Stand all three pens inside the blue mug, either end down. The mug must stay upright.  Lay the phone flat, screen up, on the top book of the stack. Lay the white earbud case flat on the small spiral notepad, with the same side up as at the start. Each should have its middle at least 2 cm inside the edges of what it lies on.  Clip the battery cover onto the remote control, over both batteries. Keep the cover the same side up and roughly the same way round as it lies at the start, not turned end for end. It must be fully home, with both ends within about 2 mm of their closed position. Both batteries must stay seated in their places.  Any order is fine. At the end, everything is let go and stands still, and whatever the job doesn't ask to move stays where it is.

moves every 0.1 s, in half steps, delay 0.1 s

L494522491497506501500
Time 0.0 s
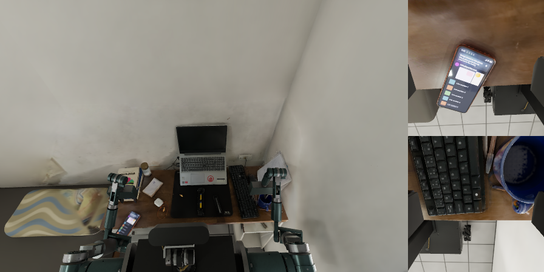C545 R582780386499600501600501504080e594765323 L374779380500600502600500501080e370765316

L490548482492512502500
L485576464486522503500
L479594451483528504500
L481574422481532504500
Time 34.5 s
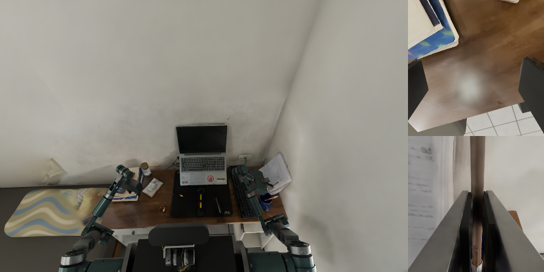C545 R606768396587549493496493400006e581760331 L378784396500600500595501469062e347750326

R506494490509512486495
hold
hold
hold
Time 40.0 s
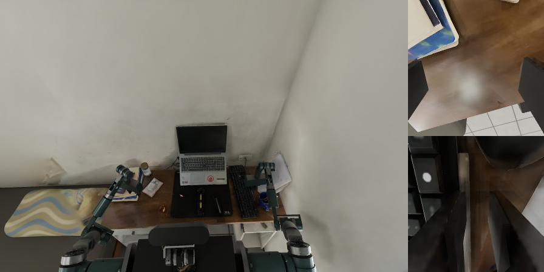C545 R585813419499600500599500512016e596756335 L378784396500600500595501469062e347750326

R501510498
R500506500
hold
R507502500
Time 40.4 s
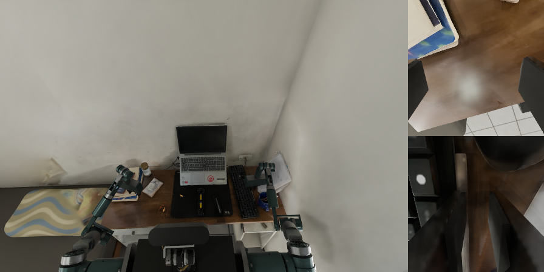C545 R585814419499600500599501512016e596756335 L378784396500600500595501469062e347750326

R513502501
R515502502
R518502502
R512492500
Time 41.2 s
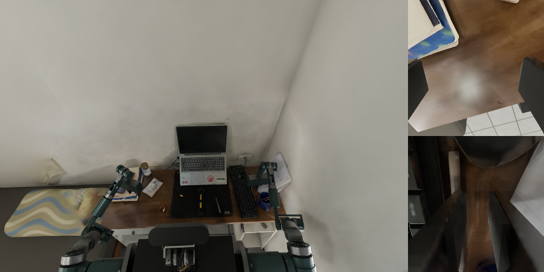C545 R588811419500600500599500512016e597755335 L378784396500600500595501469062e347750326

R481500500
R487512499
R496520500
R498512499
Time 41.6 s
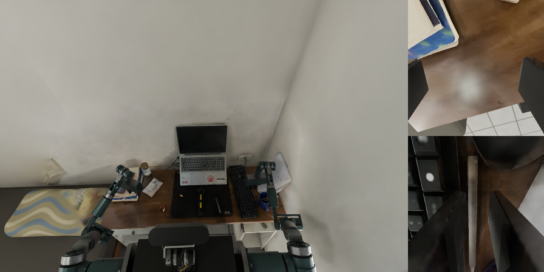C545 R585811419499600500599501512016e596755335 L378784396500600500595501469062e347750326

hold
hold
hold
R504506500
R507510500
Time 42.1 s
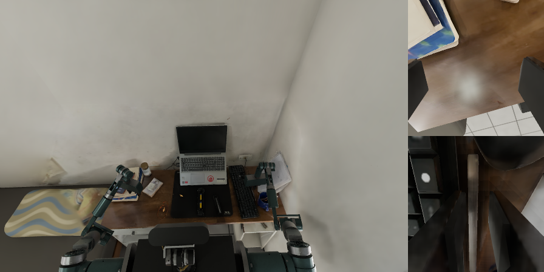C545 R585813419499600500599501512016e596755335 L378784396500600500595501469062e347750326

R503510499
R500508500
R507504497
R512500496
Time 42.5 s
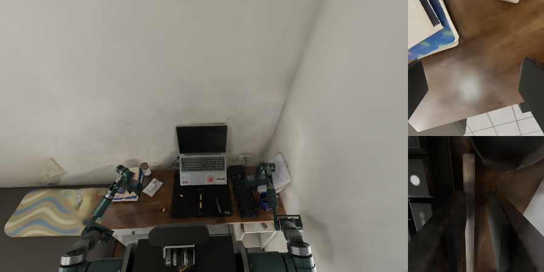C545 R586814419499600500599501512016e596756335 L378784396500600500595501469062e347750326

R513502494
R515500495
R509492496
R504484498
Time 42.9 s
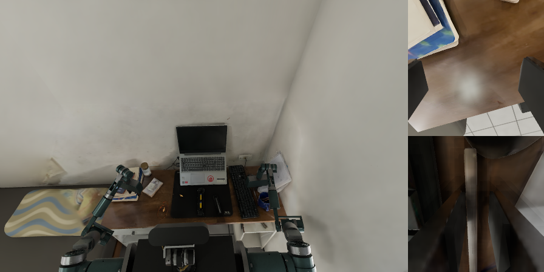C545 R588814418499600500599500512016e597756334 L378784396500600500595501469062e347750326

R494480501
R487480501
R486492503
R489504502
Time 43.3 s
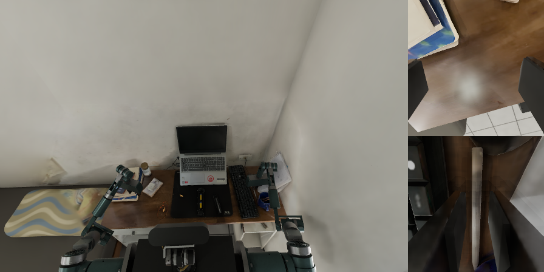C545 R587811418500600500599500512016e597756334 L378784396500600500595501469062e347750326

R493510500
R498514499
R500508500
hold
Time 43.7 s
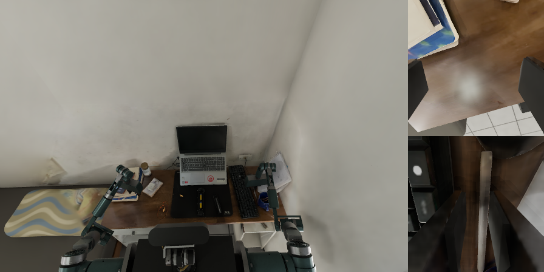C545 R586813418499600500599501512016e596756334 L378784396500600500595501469062e347750326

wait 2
R503502499500502500500
R507502500500506500500
R506508502
R503514502
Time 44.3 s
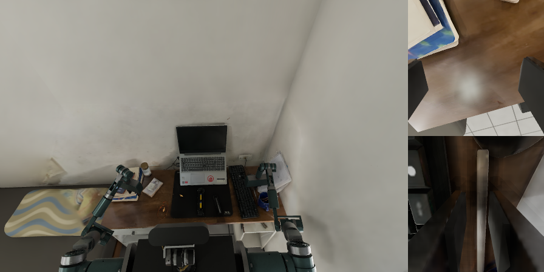C545 R587813418499600500600500510016e596756334 L378784396500600500595501469062e347750326

R501514498
R498512499
R500506500
hold
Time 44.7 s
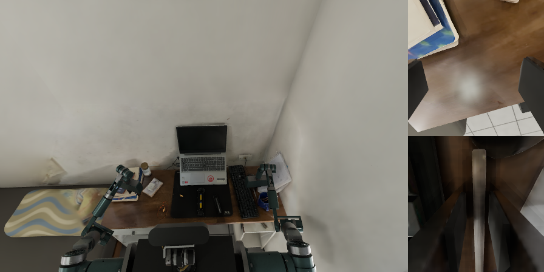C545 R587816418500600500600500509016e596757334 L378784396500600500595501469062e347750326

hold
hold
R500500500500500500485
R500500500500500500485
R500500500500500500495
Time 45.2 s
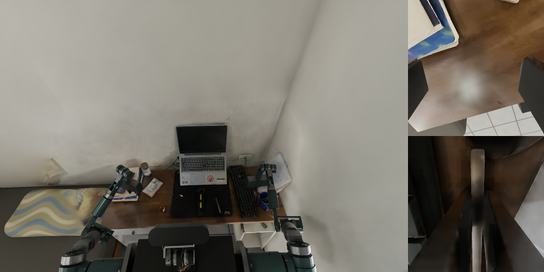C545 R588816418500600500600500509007e596757334 L378784396500600500595501469062e347750326

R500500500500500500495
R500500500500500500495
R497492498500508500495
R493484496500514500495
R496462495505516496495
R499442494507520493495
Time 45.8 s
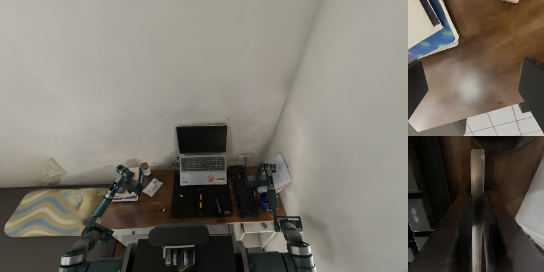C545 R587813417500600501600500502007e595757333 L378784396500600500595501469062e347750326

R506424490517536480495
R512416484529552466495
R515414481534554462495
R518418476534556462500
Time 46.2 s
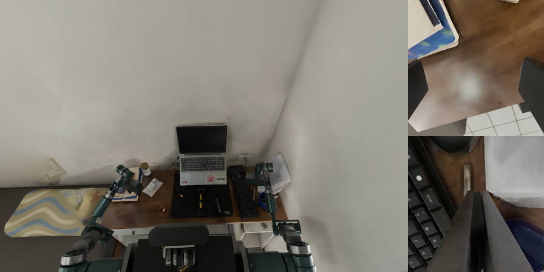C545 R590796414522597513594483469000e593760330 L378784396500600500595501469062e347750326

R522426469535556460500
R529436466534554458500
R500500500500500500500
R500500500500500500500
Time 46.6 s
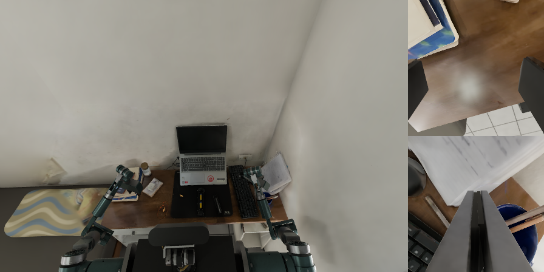C545 R594784409550584519571472436000e590762327 L378784396500600500595501469062e347750326

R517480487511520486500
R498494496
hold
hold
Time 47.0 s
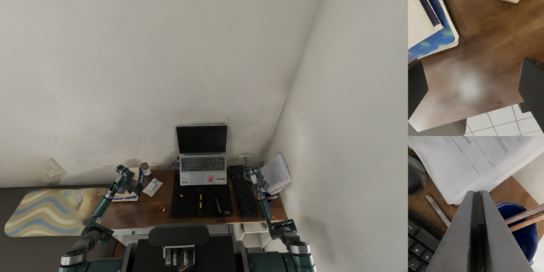C545 R595782408553582519568472432000e590762327 L378784396500600500595501469062e347750326

hold
R495514508490488512514
R489526514479476522514
R487542518469464535505
R484556521462454545500
R487568513463456543500
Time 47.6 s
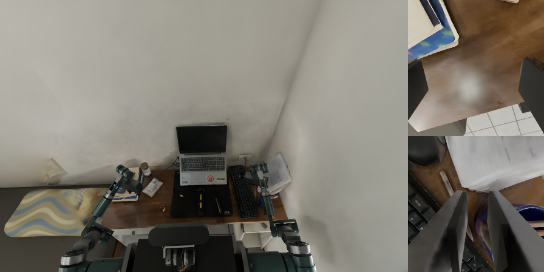C545 R591790411531594512587477456014e591760330 L378784396500600500595501469062e347750326

R491578504465460540500
R496568500475472529500
R499552502485484516500
R497542501493492507500
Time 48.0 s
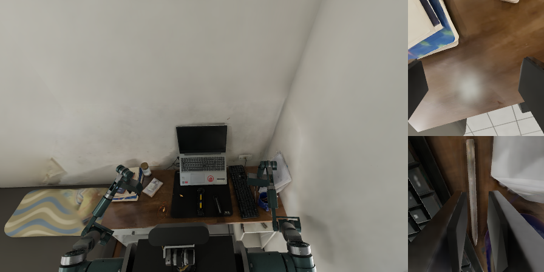C545 R589805412505600494599495484014e594757334 L378784396500600500595501469062e347750326

R499540497
R501522498
R501504498
hold
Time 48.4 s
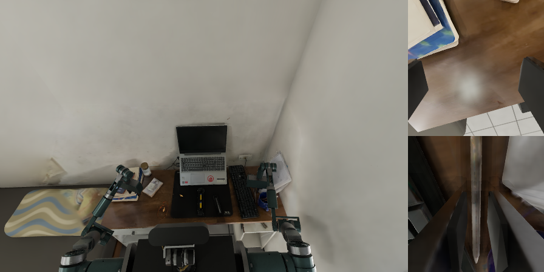C545 R589812412502600492599496486014e593757334 L378784396500600500595501469062e347750326

hold
R499512502
R501524503
R500522500
R500516500
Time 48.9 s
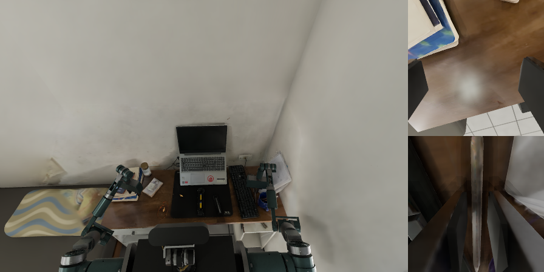C545 R589814413502600493599497486014e593757334 L378784396500600500595501469062e347750326

R500506500
hold
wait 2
R500500500500500500495
R500502500500500500495
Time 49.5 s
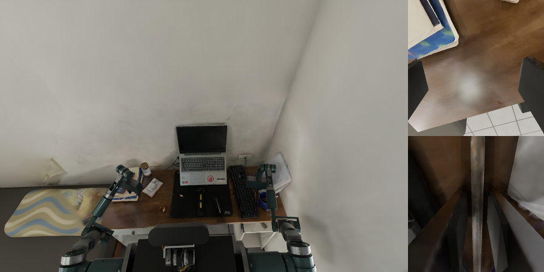C545 R589816413502600493599497486013e593757334 L378784396500600500595501469062e347750326

R500500500500500500494
R500500500500500500495
R500500500500500500495
R500500500500500500495
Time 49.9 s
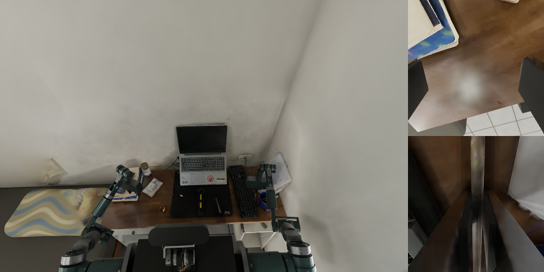C545 R589816413502600493599497486007e593757334 L378784396500600500595501469062e347750326

R500500500500500500495
R500500500500500500505
hold
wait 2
R498478499
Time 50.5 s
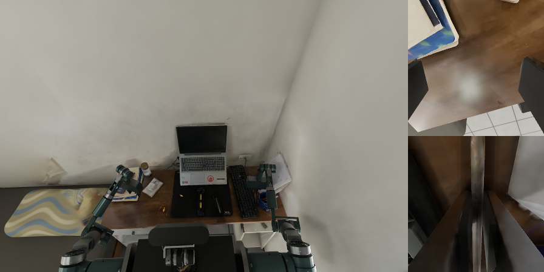C545 R589816413502600493599497486007e593757334 L378784396500600500595501469062e347750326

R497454501501502498500
R502438501510518488500
R507428500518534478500
R509418494525546468500
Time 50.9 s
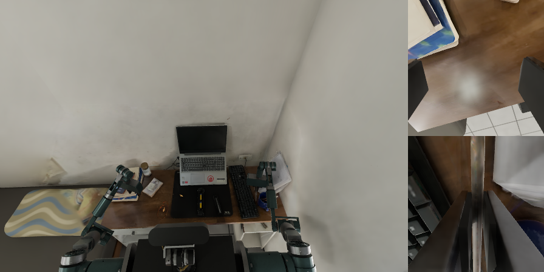C545 R590805413509600497597491476007e592757334 L378784396500600500595501469062e347750326

R511408493530556460500
R517414485532556457500
R521418475532554457500
R526426467533554455500
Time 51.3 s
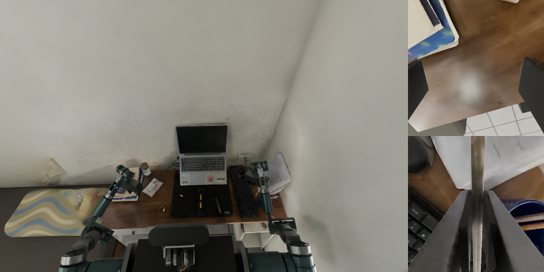C545 R594786409540591508571474435007e588760331 L378784396500600500595501469062e347750326

R528434463534554453500
R526448459533552455500
R530458457534552453500
R530468457533550452500
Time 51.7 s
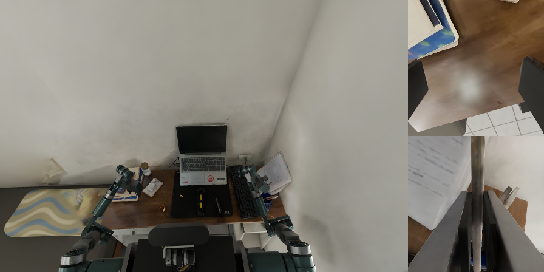C545 R601773400573568505527478406007e585761330 L378784396500600500595501469062e347750326

R527476458532548454500
R520484468525538464500
R514490478516526475500
R505494489507512488500
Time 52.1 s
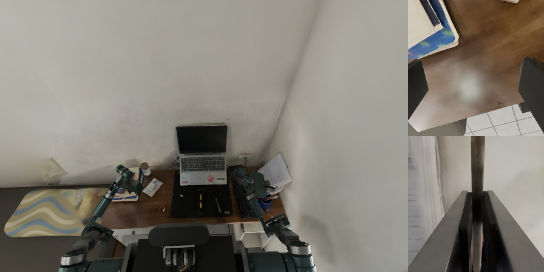C545 R607768392590543490490497401007e583761329 L378784396500600500595501469062e347750326

hold
hold
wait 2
R497522501
R494542501
